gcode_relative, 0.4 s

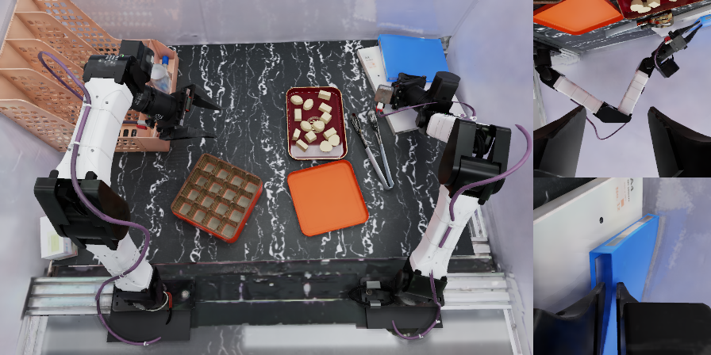R 609 -382 39, 83 41 -39, 44 -2 90, 11. L 360 142 232, 1 -67 -74, 97 -17 17, 61. Camera -10 23 894, 34 0 -94, -1 -100 -1

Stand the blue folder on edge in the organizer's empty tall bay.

T1 G91 G1 X-0.1 Y-0.5 Z0.4 A0.0 B-0.2 C-0.6 S0.0
T2 G91 G1 X0.0 Y0.0 Z0.0 A0.0 B0.0 C0.0 S60.4
